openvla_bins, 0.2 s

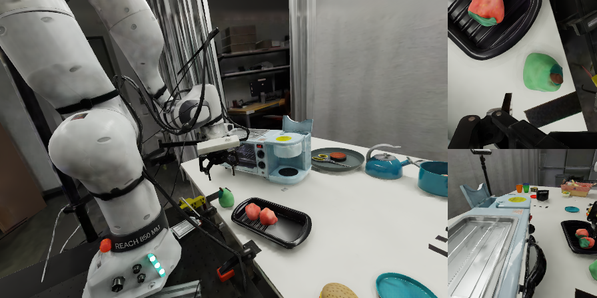R -7 111 707, 18 93 33, -98 20 -4, 88. Camera 466, -17 -93 -33

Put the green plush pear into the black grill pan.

129 131 130 127 125 128 255
